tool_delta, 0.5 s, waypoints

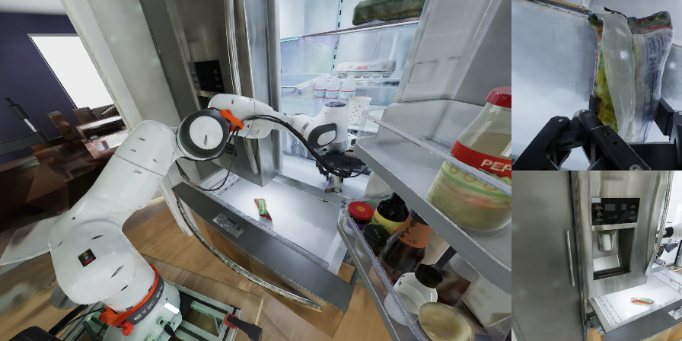R 305 517 635, 15 99 6, -90 11 43, 57. Camera 535, -6 56 83, 99 10 0

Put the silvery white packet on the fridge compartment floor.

R492499499499497500460
